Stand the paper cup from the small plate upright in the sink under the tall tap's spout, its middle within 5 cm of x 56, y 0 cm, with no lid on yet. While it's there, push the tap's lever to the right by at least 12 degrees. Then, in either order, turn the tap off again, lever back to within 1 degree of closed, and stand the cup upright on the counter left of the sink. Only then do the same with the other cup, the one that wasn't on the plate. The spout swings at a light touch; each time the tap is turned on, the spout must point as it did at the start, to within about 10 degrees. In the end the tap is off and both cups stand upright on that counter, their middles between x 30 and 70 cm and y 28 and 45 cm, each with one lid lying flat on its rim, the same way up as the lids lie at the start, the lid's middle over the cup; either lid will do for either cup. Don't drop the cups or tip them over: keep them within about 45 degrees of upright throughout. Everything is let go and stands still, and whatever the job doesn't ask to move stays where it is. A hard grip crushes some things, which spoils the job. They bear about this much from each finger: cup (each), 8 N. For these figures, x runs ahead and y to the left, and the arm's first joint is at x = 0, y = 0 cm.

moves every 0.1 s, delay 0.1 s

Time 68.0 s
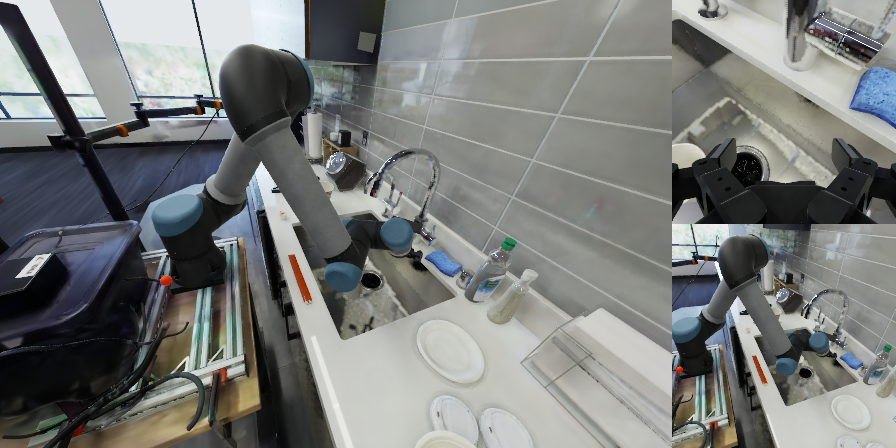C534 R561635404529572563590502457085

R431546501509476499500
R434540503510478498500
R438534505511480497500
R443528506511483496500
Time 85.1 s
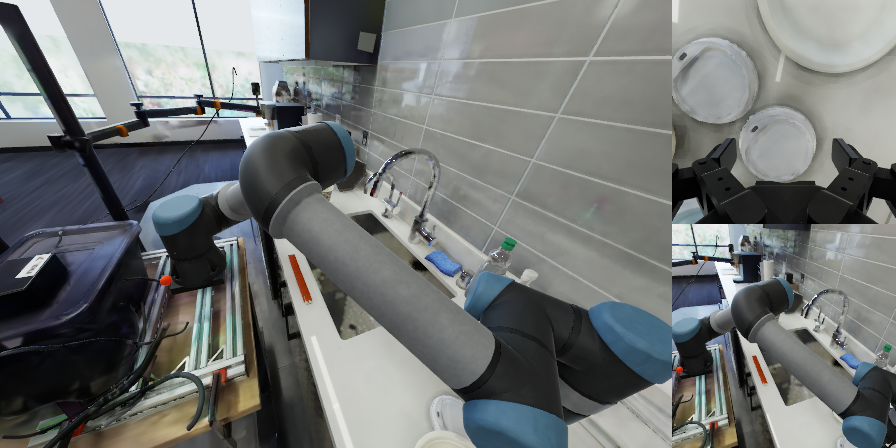C534 R589632285500600500582499557085

R500506494
R500505497
R499505499
R499504500
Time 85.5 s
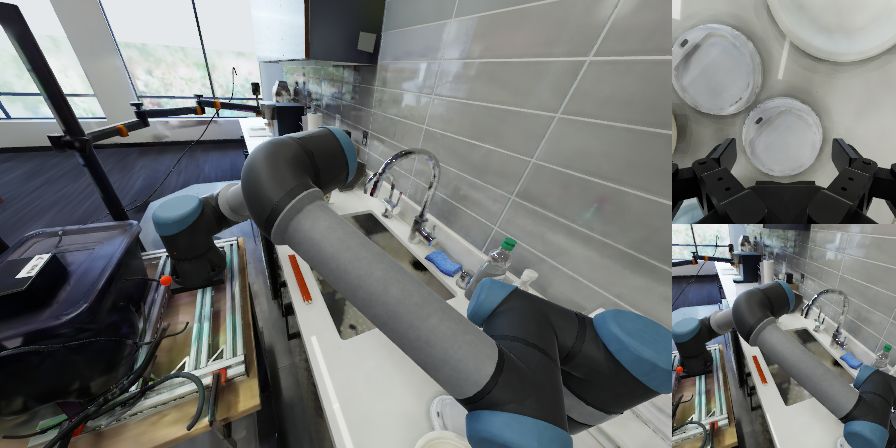C534 R589633283500600500582500558085

R499503500
hold
hold
hold
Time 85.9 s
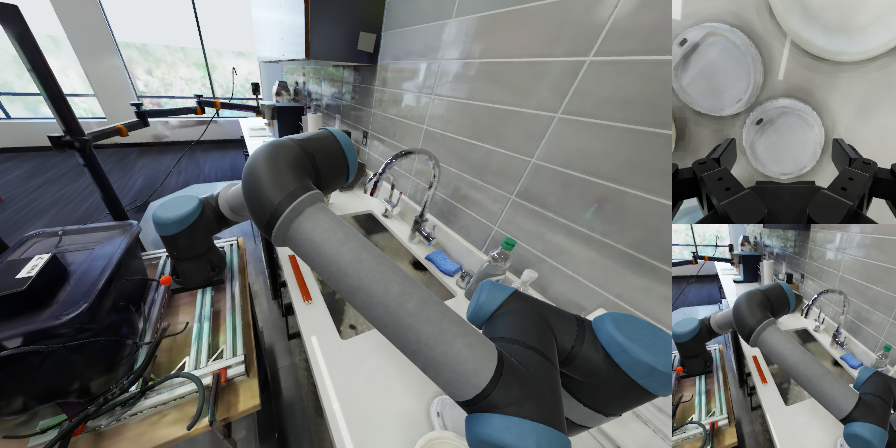C534 R589633283500600500582500558085

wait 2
R501503499
R502507497
R502512496
R502515496
R502516497
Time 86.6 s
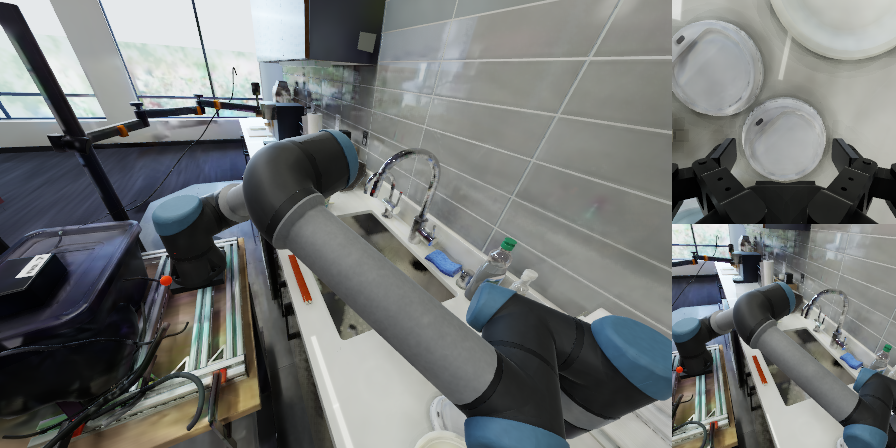C534 R589636283500600500582500558085

R501517498
R501513499
R501509499
R500506500
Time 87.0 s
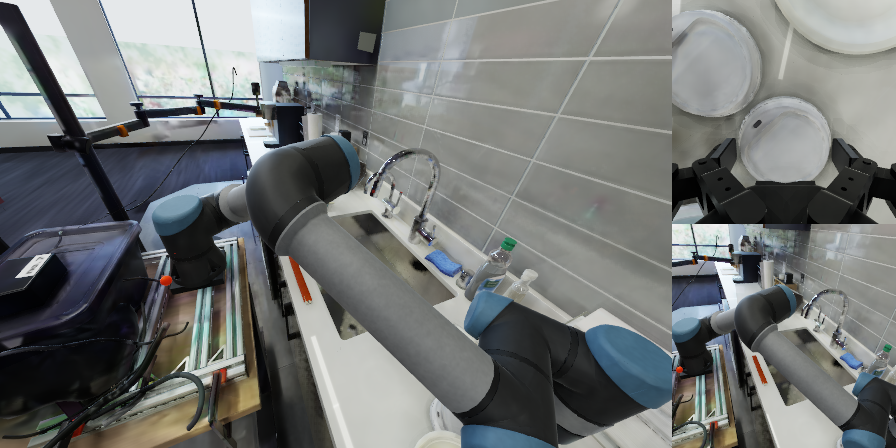C534 R589639282500600500582500558085

R500504500
R500503500
R500502500
hold
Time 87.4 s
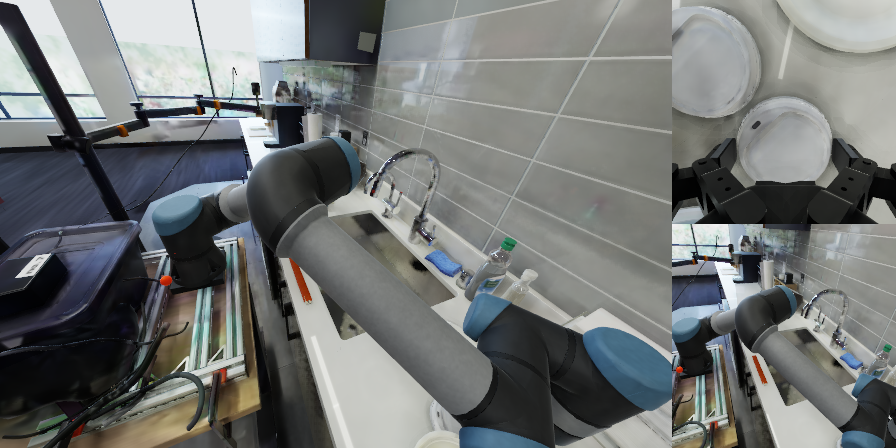C534 R589640282500600500582500558085

hold
R500500500500500500485
R500500500500500500485
R500498500500500500485
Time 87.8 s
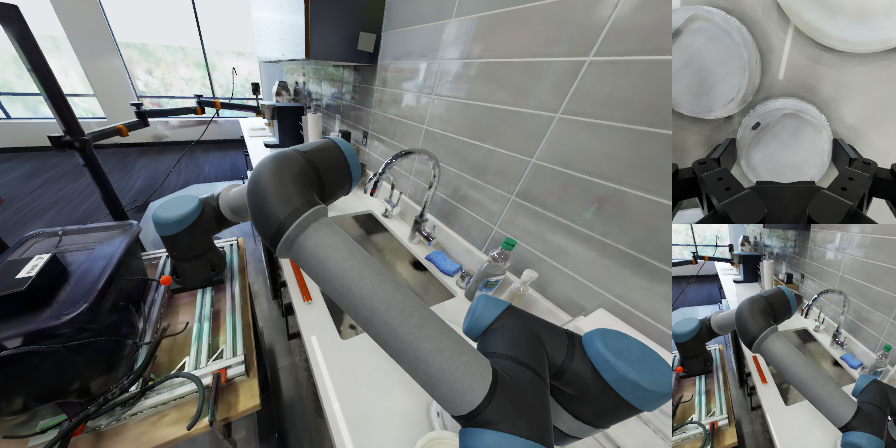C534 R589640282500600500582500558085

R500497500
R500493500500500500492
R500490500500500500492
R500481500500500500492
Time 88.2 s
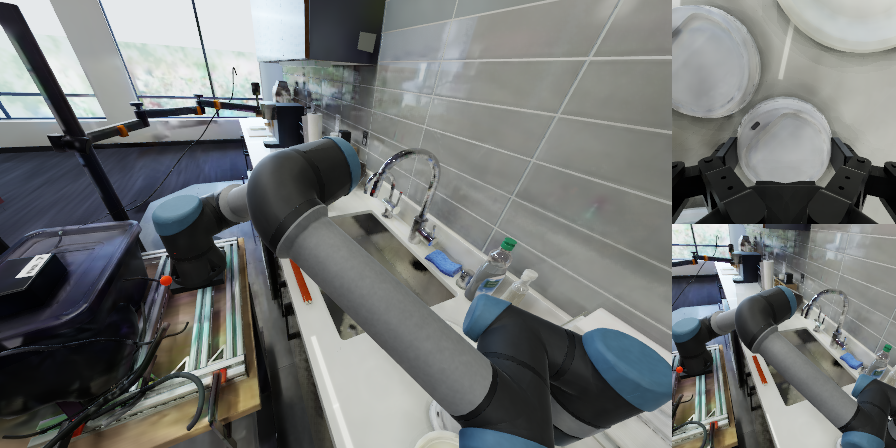C534 R589640282500600500582500558078

R500473500
R499463502
R498454504
R487447515500501499490
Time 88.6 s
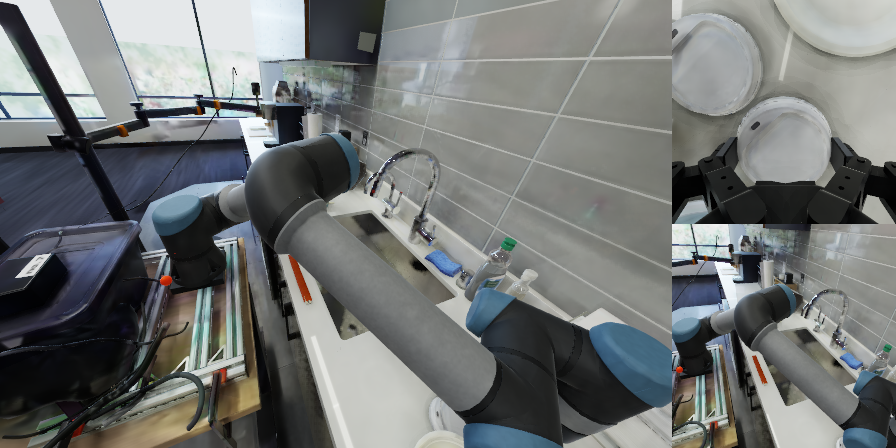C534 R589635283499600500582501558078

R477441526500502499490
R465440539500503499490
R456441549500504499490
R464455541500503499490
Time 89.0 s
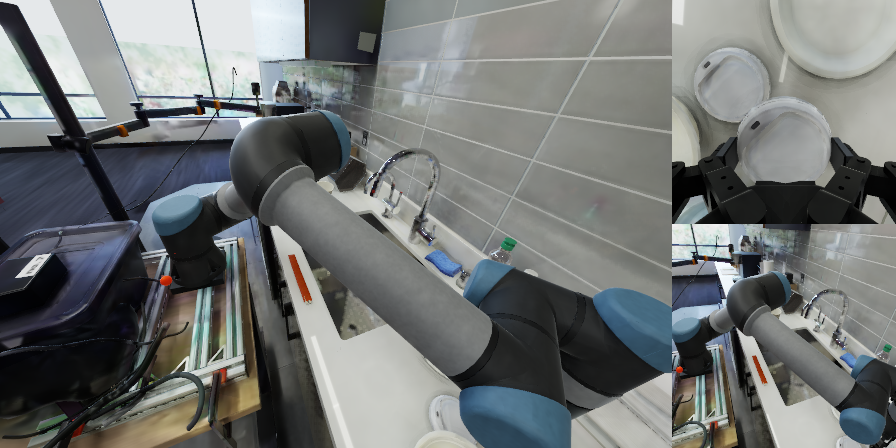C534 R583622289500600500583500556078

R461457545500503500490
R458457548499504500490
R453453553499504500490
R449450557499505500490
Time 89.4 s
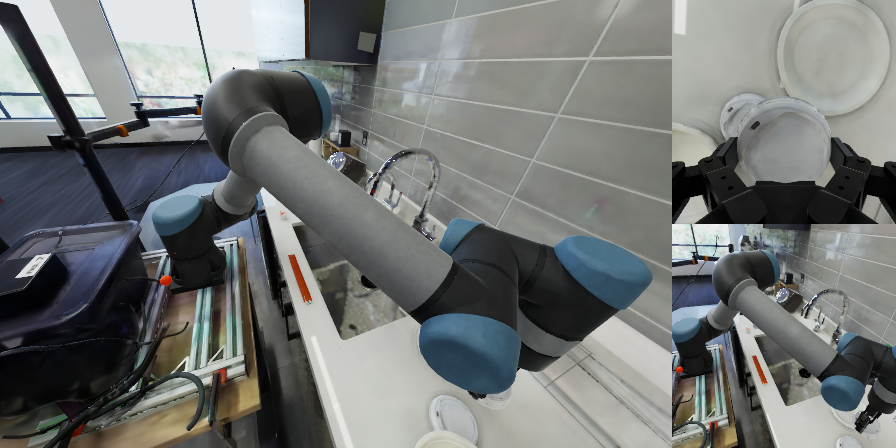C534 R573612299499600500584500553078

R460460545499504499490
R459459546500504499490
R457458547500504499490
R453454552500504499490
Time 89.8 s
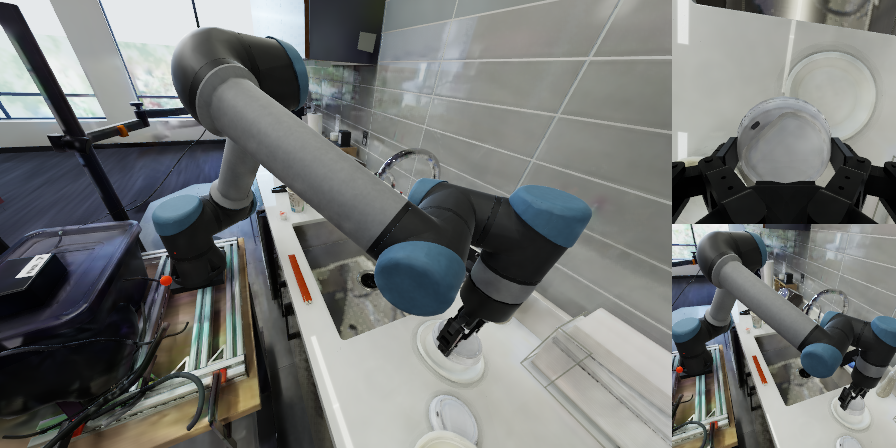C534 R562602311500600500586500550078

R449451557500504500490
R460461545500503500490
R458460547500503500490
R456459548500504500490
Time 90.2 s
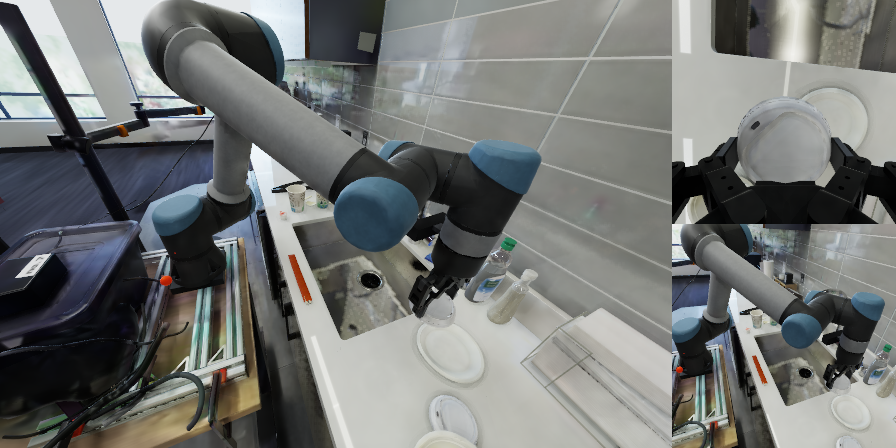C534 R551592323500600500588500548078

R452455553500504500490
R448451557500505500490
R459461545500504500490
R458461546500504499490
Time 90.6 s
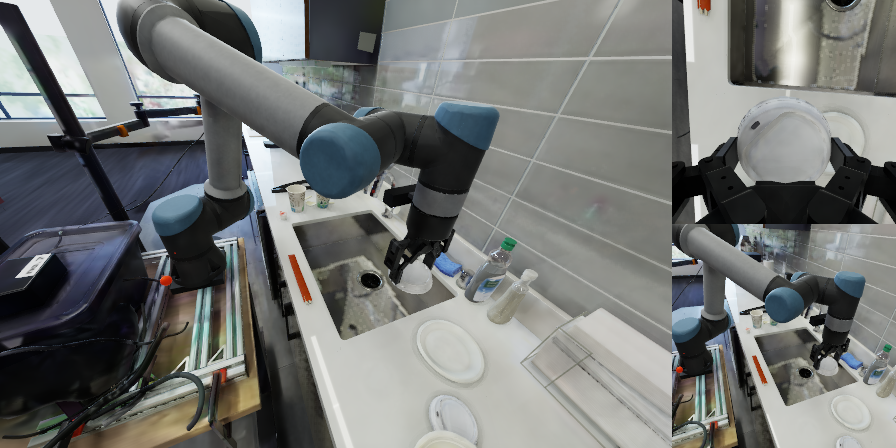C534 R540582335499600500590500544078

R456460548499504499490
R452456553499504499490
R447452557500504500490
R458462545500503500490
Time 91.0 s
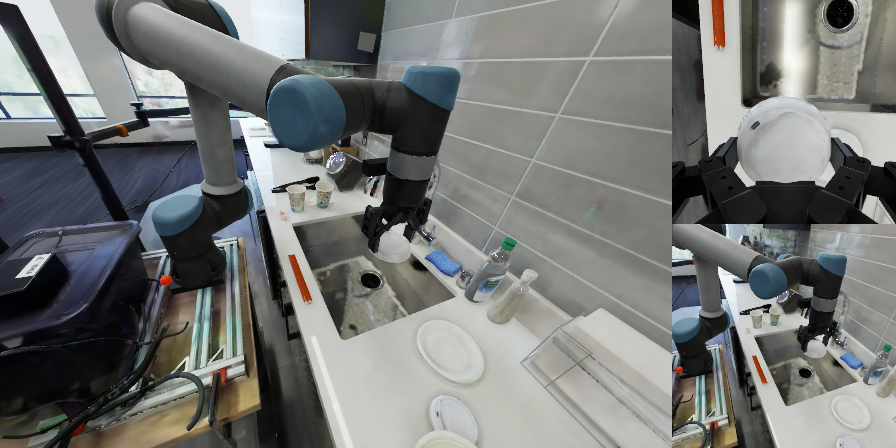C534 R530572346500600500591500541078

R457462545500503500490
R457461546500504500490
R458462545500504500490
R460464543500503500490
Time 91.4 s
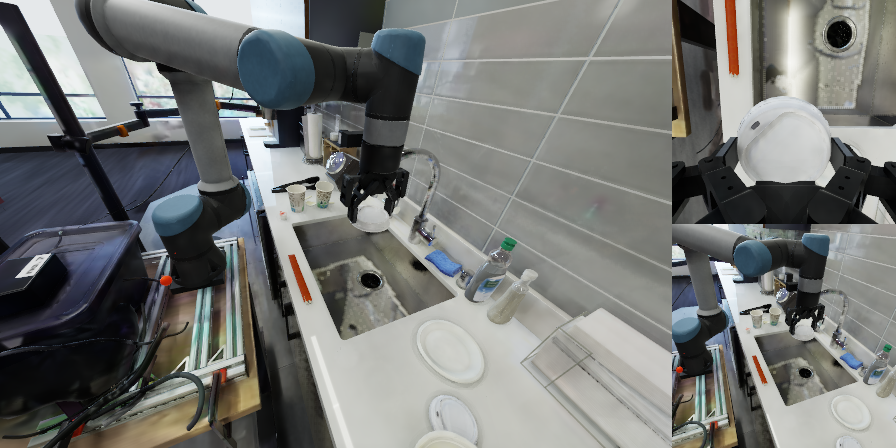C534 R518562358500600500592500538078

R470473532
R480482522
R488490513
R493495507
